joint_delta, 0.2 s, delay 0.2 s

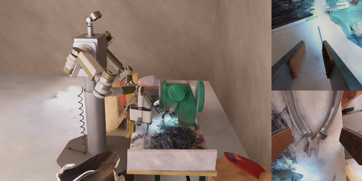R joints -28 43 -109 -115 -77 -12, 396 -317 51, 0 0 -100, -97 23 0, 84. L joints 47 89 -82 -3 80 -87, 492 2 48, 64 -3 -77, -6 -100 -1, 30. Camera 522 -1837 901, -10 93 -34, 99 11 0

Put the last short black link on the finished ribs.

L513560581535500460499
